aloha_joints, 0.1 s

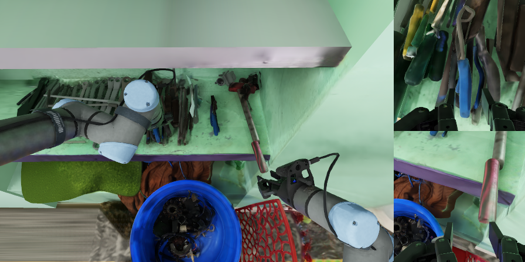R joints -22 -92 -155 8 66 37, 363 -221 72, 55 27 -79, 40 -92 -4, 44. L joints -112 -112 -109 -36 102 -41, 536 167 79, 29 10 -95, 33 -95 0, 32. Camera 148 2 756, 48 1 -87, 4 -100 0
[-1.963, -1.948, -1.897, -0.629, 1.776, -0.713, 0.37, -0.391, -1.606, -2.713, 0.141, 1.151, 0.652, 0.51]

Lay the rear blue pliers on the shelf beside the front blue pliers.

[-1.935, -1.955, -1.935, -0.548, 1.728, -0.684, 0.36, -0.391, -1.606, -2.714, 0.141, 1.151, 0.652, 0.51]
